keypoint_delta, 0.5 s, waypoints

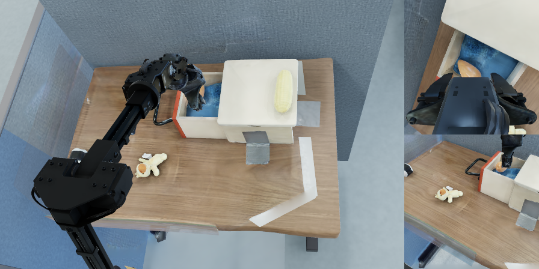R -157 648 438, 13 93 36, 31 31 -90, 51. Camera 767, -19 87 45, 98 21 0

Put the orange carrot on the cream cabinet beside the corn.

R496500503497501501500502493
